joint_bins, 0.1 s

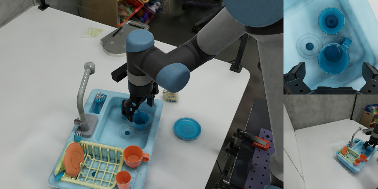R joints -202 -62 121 -148 -90 -6, 514 -65 118, -1 0 -100, -28 -96 0, 85. Camera 215 508 887, 31 -61 -73, -89 -46 0

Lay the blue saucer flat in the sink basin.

128 128 128 128 128 128 255
